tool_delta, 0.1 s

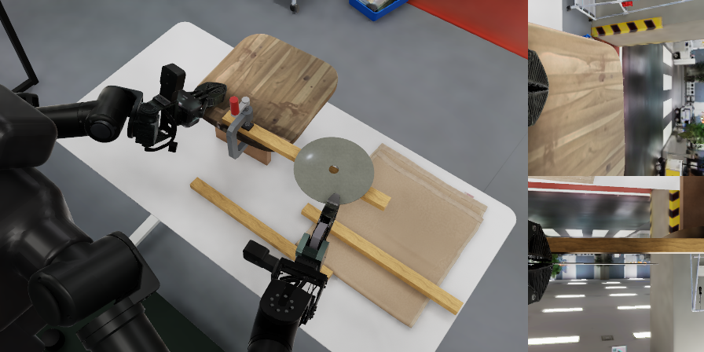R 147 1039 612, 42 -1 91, 0 -100 -1, 2. L -114 1060 949, 61 33 72, 77 0 -64, 0. Camera 1270, -1 84 54, 100 1 0

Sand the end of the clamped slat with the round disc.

R438505490499499499498 L497501499500499500500
